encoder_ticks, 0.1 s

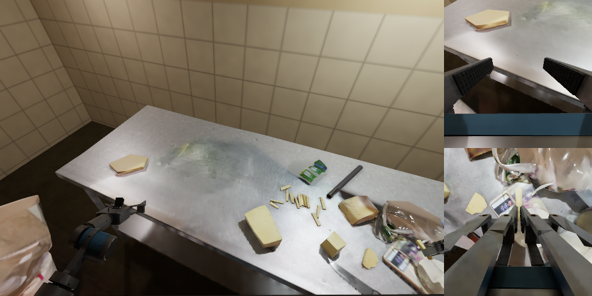R joints 103 -53 -52 -78 27 104 -39, 336 -699 108, 17 0 -98, 0 -100 0, 4. L joints -80 -90 104 -100 17 45 -19, 569 392 61, 73 0 -68, -1 -100 -2, 93. Torso joints 311. Base. Camera 51 1 863, 73 0 -68, 0 -100 -1
3223,1443,1461,1164,2351,3228,1603,4,1140,1027,3234,910,2243,2556,1830,93,311,0,0,2048

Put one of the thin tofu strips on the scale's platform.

3177,1476,1516,1215,2373,3187,1553,3,1140,1027,3234,910,2243,2556,1830,93,311,0,0,2048
